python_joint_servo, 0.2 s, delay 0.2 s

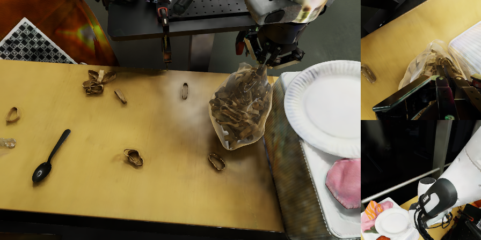R joints 48 37 -30 -129 45 156 17, 498 112 151, 0 -1 -100, 58 81 -1, 6. Camera 853 -121 596, -46 4 -89, 8 100 1
arm.servo_j([0.846, 0.646, -0.528, -2.248, 0.782, 2.718, 0.295])
arm.gripper.move(0.006)

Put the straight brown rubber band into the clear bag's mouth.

arm.servo_j([0.847, 0.633, -0.527, -2.260, 0.787, 2.726, 0.289])
arm.gripper.move(0.019)
